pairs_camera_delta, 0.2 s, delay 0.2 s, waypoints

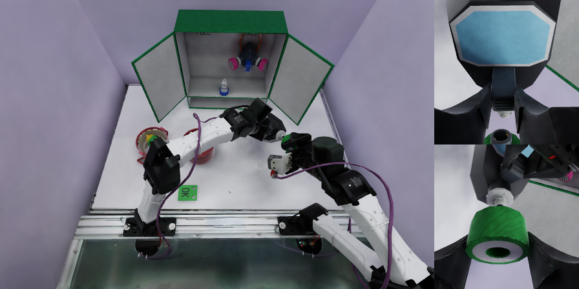R 270 -3 713, -35 -39 85, -19 -86 -47, 62. L 195 -60 792, 41 -10 90, 36 -89 -26, 26. Camera 850, 0 -49 -87

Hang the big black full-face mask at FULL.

R: position x=+6 y=-4 z=+14 rotation rx=-0.1 ry=-0.2 rz=+0.3 grip=-41 | L: position x=+0 y=+2 z=+3 rotation rx=-0.4 ry=-0.4 rz=+0.4 grip=-26
